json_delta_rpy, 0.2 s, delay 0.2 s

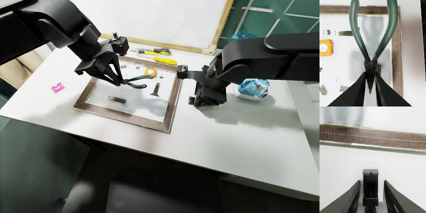R 456 -96 17, 5 26 -96, 98 -18 0, 40. L 476 141 84, -14 -44 -89, -96 29 1, 15. Base. Camera 216 25 393, 49 0 -87, -1 -100 0

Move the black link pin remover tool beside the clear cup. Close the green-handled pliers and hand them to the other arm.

{"right": {"position": {"x": -2.1, "y": -0.7, "z": -0.5}, "rotation": {"roll": -0.2, "pitch": 0.9, "yaw": -0.2}, "grip": 0.42}, "left": {"position": {"x": -0.3, "y": -0.2, "z": 0.1}, "grip": 0.00}}
